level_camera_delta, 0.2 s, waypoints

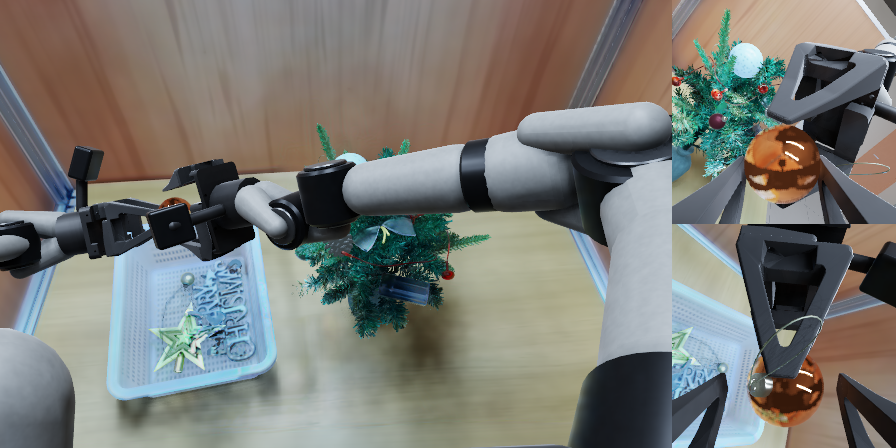R -198 519 435, -81 53 27, -26 -73 64, 70. L -214 524 434, 98 -10 14, 3 -70 -72, 45. Camera 882, 1 78 63, 100 -1 0

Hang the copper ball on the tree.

R497500502501501501466 L500501500500500501489
